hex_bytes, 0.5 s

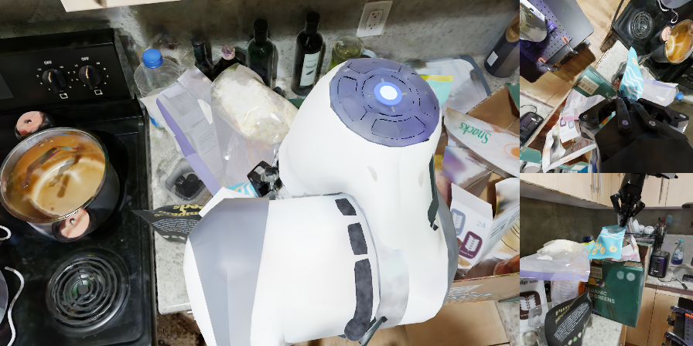R 36 548 201, -13 98 13, -73 -18 66, 5. Camera 1011, 1 90 44, 100 -1 0

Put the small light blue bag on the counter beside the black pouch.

AB38589037607CE9A9FFF
